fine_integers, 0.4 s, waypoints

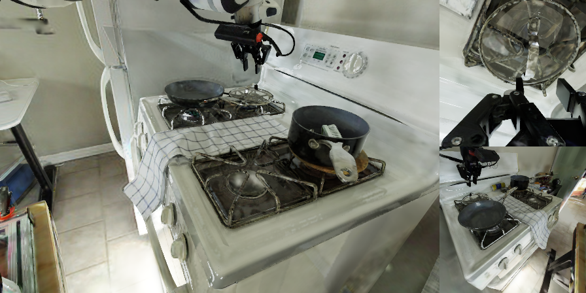R 813 229 150, 33 13 -93, -31 95 3, 44. Camera 224 -375 348, 52 67 -53, 81 -59 4
81308,22873,14964,-4247,27526,1149,4434

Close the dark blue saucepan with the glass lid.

82453,22940,9396,-3776,27372,758,4515
